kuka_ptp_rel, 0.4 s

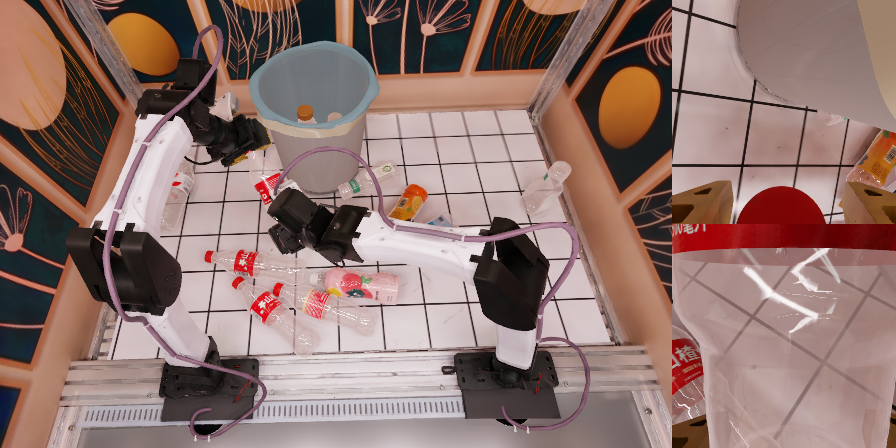R joints 63 111 87 -25 16 22, 284 129 150, 54 42 -73, 57 -82 -4, 56. L joints -7 102 104 -64 19 -26, 416 201 246, 38 -37 -85, 16 -88 46, 47. Camera -107 26 855, 49 1 -87, -2 -100 -2

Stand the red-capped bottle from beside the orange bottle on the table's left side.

R: PTP_REL {A1 -0.04, A2 0.38, A3 0.43, A4 -0.25, A5 -0.09, A6 0.10}
R: GRIP(44.5)
L: PTP_REL {A1 -0.05, A2 -0.04, A3 0.15, A4 -0.15, A5 -0.16, A6 -0.14}
L: GRIP(21.2)
